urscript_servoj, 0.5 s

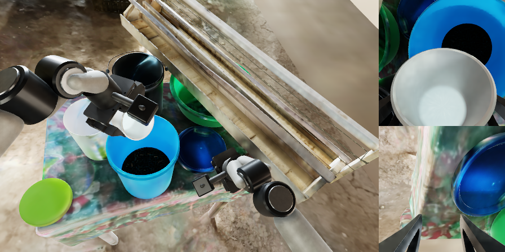R joints 37 125 89 -116 32 6 -87, 501 -194 99, 26 3 -96, 81 53 24, 42. L joints 16 159 72 -81 79 4 -89, 534 63 277, 13 -35 -93, -89 38 -26, 76. Torso joints 360. Base. Camera 239 -44 711, 56 -5 -83, 6 -99 11
servoj([0.6408, 2.1855, 1.5620, -2.0304, 0.5570, 0.1074, -1.5179]) # right
rq_move(136) # right
servoj([0.2727, 2.7670, 1.2532, -1.4147, 1.3794, 0.0639, -1.5583]) # left
rq_move(39) # left
set_torso([0.360])
set_base([0.000, 0.000, 0.0000])

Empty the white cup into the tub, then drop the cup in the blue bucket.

servoj([0.6183, 2.3539, 1.4671, -1.8826, 0.6606, 0.1161, -1.4824]) # right
rq_move(138) # right
servoj([0.2692, 2.8406, 1.2566, -1.3806, 1.5156, 0.2008, -1.6191]) # left
rq_move(57) # left
set_base([0.000, 0.000, 0.0004])
